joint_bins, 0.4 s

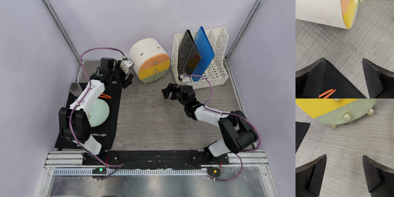R joints 28 85 37 32 1 23, 374 -91 132, 85 44 -29, 32 -87 -38, 68. L joints -13 94 78 -24 25 30, 428 154 189, 58 -56 -59, -76 -63 -14, 69. Camera -160 8 963, 50 3 -87, 0 -100 -3

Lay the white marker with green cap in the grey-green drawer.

128 128 128 128 128 128 201 128 128 128 128 128 128 201
